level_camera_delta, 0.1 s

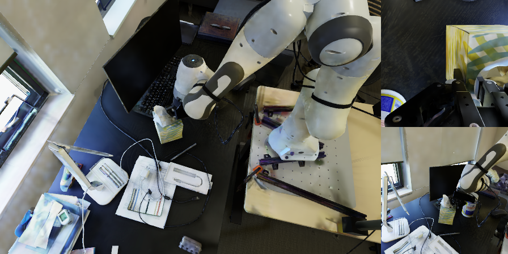R -57 867 485, -19 98 -7, -93 -20 -32, 18. Camera 1015, 0 89 45, 100 0 0

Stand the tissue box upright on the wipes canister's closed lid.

R502484500500501499501
